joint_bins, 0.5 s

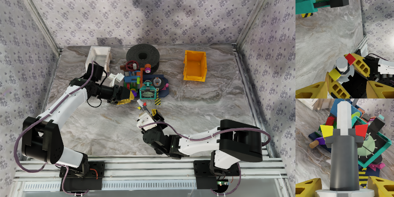R joints 77 87 32 28 57 -5, 214 -3 136, 92 28 -26, 37 -81 46, 43. L joints -17 84 62 -41 59 -21, 262 81 201, -2 -89 -47, -16 -46 87, 35. Camera -161 -6 947, 49 1 -87, -1 -100 -1

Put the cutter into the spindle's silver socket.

128 128 128 128 128 129 87 112 128 111 169 119 102 93
